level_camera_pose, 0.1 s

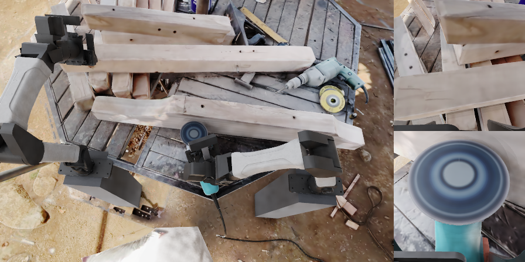R 29 881 265, -26 69 67, 94 2 35, 65. L -394 687 584, 4 67 74, 100 1 -6, 74. Camera 901, 1 91 41, 100 -1 0
R507720316474569567594502535065 L402672396504567574600501494074

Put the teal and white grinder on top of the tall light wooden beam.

R508713314471567568592501539025
